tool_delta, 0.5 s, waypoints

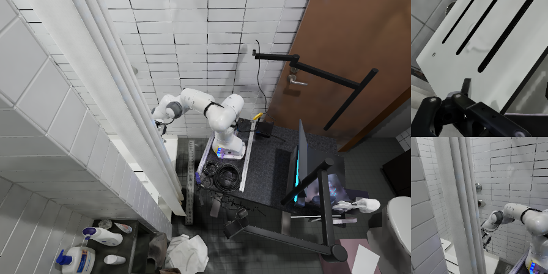R -453 1411 739, -25 50 -83, -57 62 54, 85. Camera 1120, 0 82 57, 100 0 0

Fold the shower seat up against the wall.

R484502510500498505500
